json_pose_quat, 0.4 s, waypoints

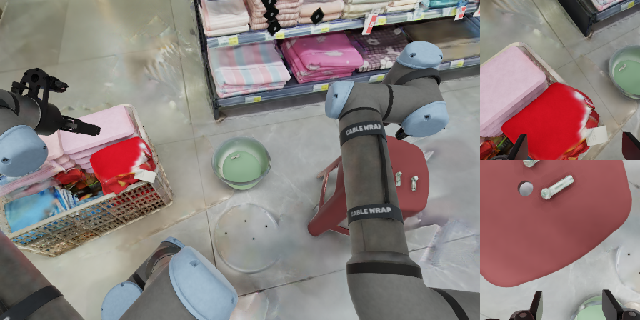R 622 -270 505, 0 0 -100, -86 51 0, 59. L 374 486 604, 48 0 -88, 0 -100 0, 87. Camera 87 -38 1171, 47 14 -87, 28 -96 0
{"right": {"position": [0.622, -0.270, 0.505], "rotation": [0.001, -0.493, 0.870, 0.001], "gripper": 0.059}, "left": {"position": [0.374, 0.486, 0.604], "rotation": [0.002, 0.969, 0.002, 0.247], "gripper": 0.087}}

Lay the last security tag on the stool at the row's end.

{"right": {"position": [0.722, -0.127, 0.381], "rotation": [0.002, -0.439, 0.899, 0.000], "gripper": 0.060}}
